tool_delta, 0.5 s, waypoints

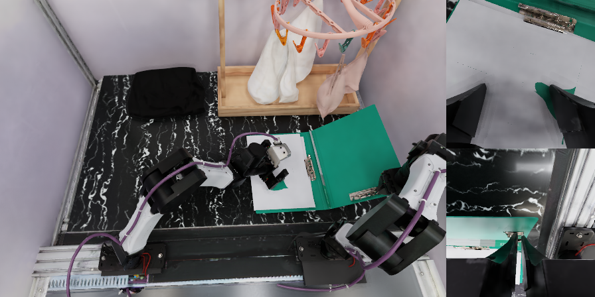R 476 767 266, 24 97 3, 8 1 -100, 6. L 184 878 398, 82 45 35, 39 0 -92, 91. Camera 899, -1 88 48, 100 1 0

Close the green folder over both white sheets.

R500501486500500499494 L493504510502496499501
